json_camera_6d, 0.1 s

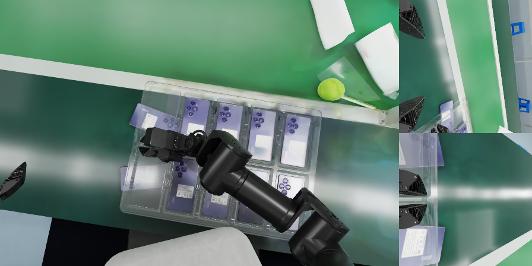R -176 37 986, -72 0 69, 16 -97 17, 11. L -459 47 776, 34 -64 68, 91 42 -6, 92. Camera 1011, 0 -16 -99
{"right": {"position": [-0.176, 0.037, 0.986], "rotation": [-0.675, -0.233, -0.700, 0.163, -0.973, 0.167], "gripper": 0.011}, "left": {"position": [-0.459, 0.047, 0.776], "rotation": [0.244, -0.642, -0.727, 0.907, 0.417, -0.064], "gripper": 0.092}}

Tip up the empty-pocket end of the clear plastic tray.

{"right": {"position": [-0.180, 0.035, 0.981], "rotation": [-0.666, -0.227, -0.711, 0.158, -0.974, 0.162], "gripper": 0.000}, "left": {"position": [-0.459, 0.047, 0.776], "rotation": [0.244, -0.642, -0.727, 0.907, 0.417, -0.064], "gripper": 0.092}}
